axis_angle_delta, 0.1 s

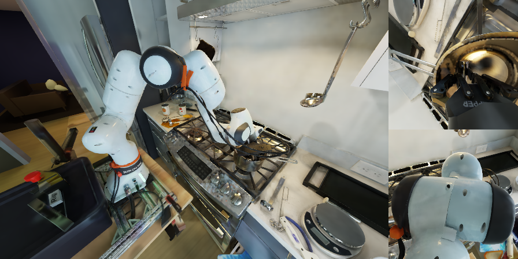R 516 -453 71, 21 -38 -90, -44 79 -44, 26. Camera -59 -538 639, 57 58 -58, 69 -72 -3

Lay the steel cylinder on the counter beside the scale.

position: -0.2 0.2 0.1; rotation: 0.66 0.75 0.04 0.2; gripper: 0.0
